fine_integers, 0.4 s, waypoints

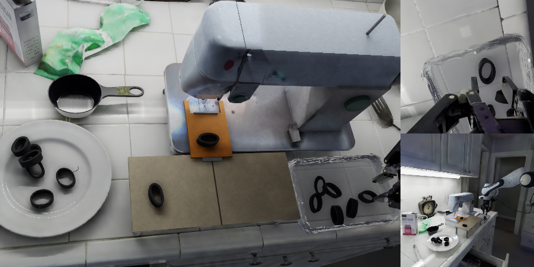R 641 -361 55, 1 2 -100, -97 24 0, 36. Camera 457 198 709, 41 -27 -87, -12 -96 25
64080,-36080,5468,-19194,24643,202,3584

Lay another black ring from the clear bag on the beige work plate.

63970,-36474,5453,-19280,24829,33,3633
